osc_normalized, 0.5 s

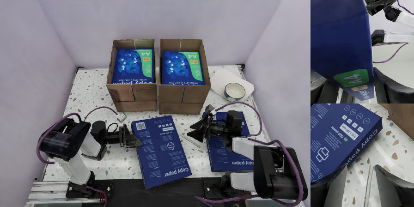R 251 -159 90, 34 92 -20, 85 -39 -36, 52. L 186 83 85, 13 -99 -10, -19 -12 97, 54. Camera -80 -1 851, 54 1 -84, 0 -100 -2

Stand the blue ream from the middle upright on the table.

[-0.025, 0.019, 0.148, 0.286, 0.414, -0.052, -0.77, 0.007, 0.000, -0.002, -0.002, -0.080, -0.015, 0.61]
